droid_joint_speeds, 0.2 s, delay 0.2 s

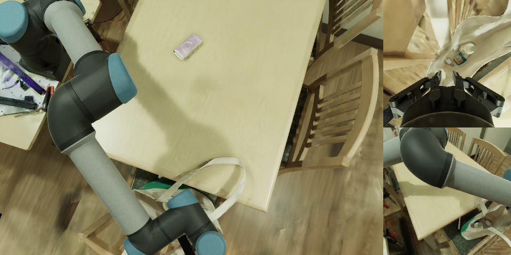R joints -218 -21 40 -109 -90 -264, 763 -426 44, -1 0 -100, -72 69 1, 32. Camera 681 -322 1119, -7 21 -97, 95 31 0

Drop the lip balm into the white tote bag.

[0.00, -0.08, 0.01, 0.05, 0.01, 0.00, 0.15]
